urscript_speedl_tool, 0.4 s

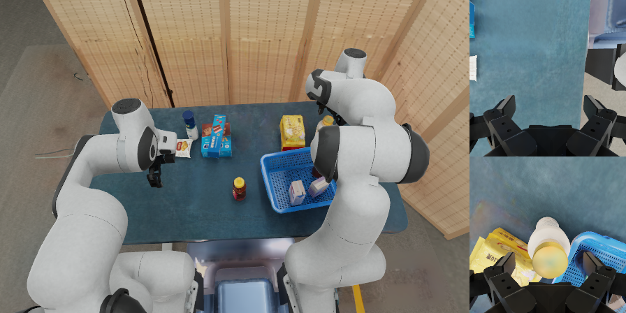R 367 912 719, 0 100 -2, 54 -2 -84, 85. L -270 822 429, 1 100 -5, 5 -5 -100, 85. Camera 1122, -2 86 51, 100 2 0

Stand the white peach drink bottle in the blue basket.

speedl(in_tool([0.000, -0.001, 0.002, 0.00, 0.00, -0.01]), a=5) # right
rq_move(134) # right
speedl(in_tool([0.000, 0.000, 0.000, 0.00, 0.00, 0.00]), a=5) # left
rq_move(0) # left
